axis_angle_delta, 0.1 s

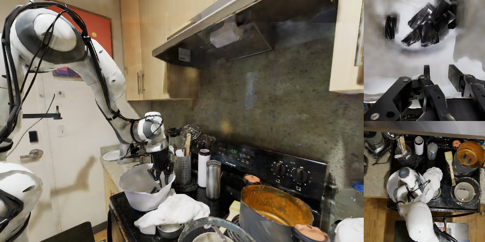R 489 100 113, -2 -19 -98, 100 -1 -2, 28. Camera 134 -459 502, 64 76 -13, 76 -65 -1

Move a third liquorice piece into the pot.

position: -1.2 1.0 -1.0; rotation: 0.89 -0.40 0.20 1.3; gripper: 2.8
